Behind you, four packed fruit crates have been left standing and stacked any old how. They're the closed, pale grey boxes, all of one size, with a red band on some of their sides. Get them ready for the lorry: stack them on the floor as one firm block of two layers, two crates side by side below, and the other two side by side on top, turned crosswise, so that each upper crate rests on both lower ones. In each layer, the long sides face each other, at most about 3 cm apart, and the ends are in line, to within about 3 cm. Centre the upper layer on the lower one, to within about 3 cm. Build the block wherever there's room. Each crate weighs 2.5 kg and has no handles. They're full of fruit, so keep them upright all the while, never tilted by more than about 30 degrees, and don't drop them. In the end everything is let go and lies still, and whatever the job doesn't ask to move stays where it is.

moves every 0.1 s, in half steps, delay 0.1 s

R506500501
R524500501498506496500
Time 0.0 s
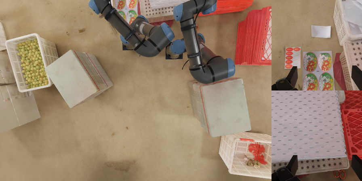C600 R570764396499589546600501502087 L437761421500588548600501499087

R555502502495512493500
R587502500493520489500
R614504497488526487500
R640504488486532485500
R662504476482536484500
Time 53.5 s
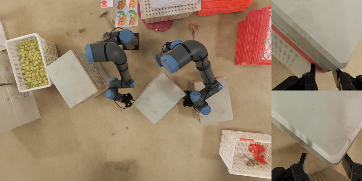C600 R580845200468592523508478597061 L463846177555575464491462408030

R492506501500502502490 L506502501
R492506501 L506502503
R492506501 L506502503
R490506501 L506502503
R490506501 L506502501
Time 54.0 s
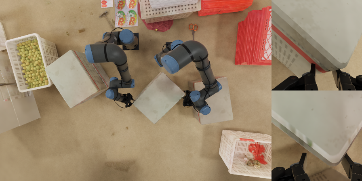C600 R580846200468592524509478597060 L463847177555575464491462408030

R490508501 L506502501
R492506501 L506500501
R492504501 L506498501
R492500501 L506496501
R492500501 L506496501
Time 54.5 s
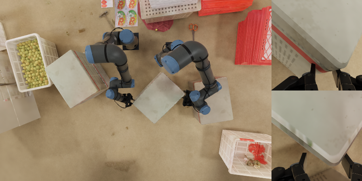C600 R580847200468592524509478597060 L463848177555575464491462408030

R492500501 L506496501
R492500501 L506496501
R492500501 L506496501
R492500501 L506496501
R492500501 L506496501
R492506501 L506502501
R492510501 L506506501
R492514501 L506508501
R492512501 L506508501
R492512501 L506508501
R492510501 L506508501
R492510501 L506504501
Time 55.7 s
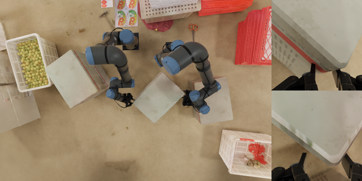C600 R579849200468592524509478597060 L463851177555575464491462408030

R492508501 L506504501
R492508501 L506504501
R492508501 L506504501
R492508501 L506502501
R492506501 L506502501
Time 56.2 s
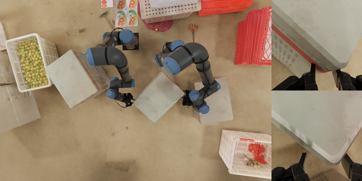C600 R579851200468592524509478597060 L463852177555575464491462408030

R492506501 L506502501
R492504501 L506500501
R492506501 L506500501
R492506501 L506500501
R492506501 L506502501
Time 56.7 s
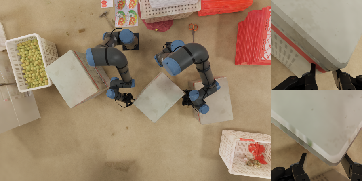C600 R579852200468592524509478597060 L463853177555575464491462408030

R492506501 L506502501
R492506501 L508502501
R492506501 L508502501
R492506501 L506502501
R492504501 L506500501
